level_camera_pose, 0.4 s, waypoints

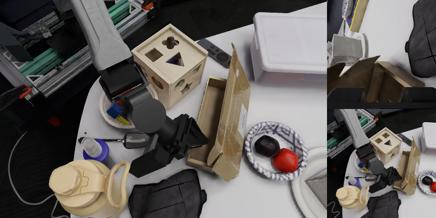R 89 506 174, 75 53 -39, -60 80 -7, 16. Camera 582, 0 89 45, 100 0 0
R522626294575553461440580493016

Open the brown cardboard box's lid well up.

R523626287575549455442581492016
